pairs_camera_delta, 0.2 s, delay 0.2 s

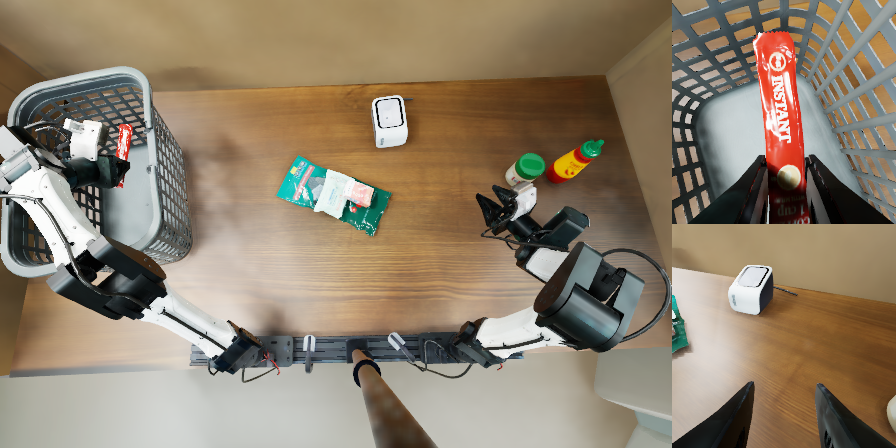R 382 -74 866, -46 -72 52, 88 -46 14, 47. L -502 -136 801, 12 -32 94, 99 15 -7, 25. Camera 905, -2 -29 -96

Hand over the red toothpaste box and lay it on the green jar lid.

R: position x=-31 y=-10 z=-23 rotation rx=+2.4 ry=+0.7 rz=-8.1 grip=-1 | L: position x=+7 y=-21 z=-88 rotation rx=+7.8 ry=-4.2 rz=+5.4 grip=-1
